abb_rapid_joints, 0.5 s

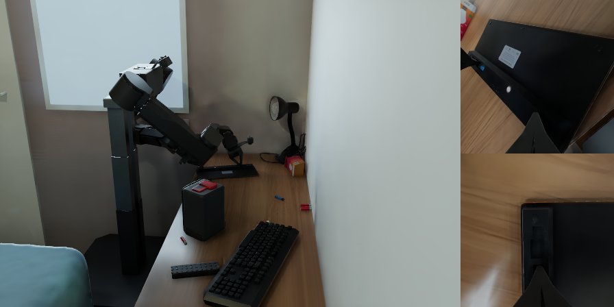R joints -49 -6 89 -81 -55 -71 61, 406 128 29, 37 11 -92, 26 -96 -1, 0. L joints -31 -9 -27 124 -41 -12 -41, 225 78 32, 79 -13 -60, -53 -64 -56, 0. Camera 562 -1829 799, -10 93 -34, 99 10 0
T_ROB_R: MoveAbsJ [-49.0,-5.6,89.1,-80.7,-54.7,-71.0,61.0], vmax, fine, tool0;
T_ROB_R: g_MoveTo 0.0;
T_ROB_L: MoveAbsJ [-31.2,-8.5,-26.9,123.5,-41.4,-11.7,-40.8], vmax, fine, tool0;
T_ROB_L: g_MoveTo 0.0;

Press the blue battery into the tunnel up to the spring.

T_ROB_R: MoveAbsJ [-46.9,-4.9,89.9,-83.6,-49.7,-73.0,63.5], vmax, fine, tool0;
T_ROB_L: MoveAbsJ [-31.0,-8.2,-26.8,123.0,-41.1,-12.3,-41.7], vmax, fine, tool0;
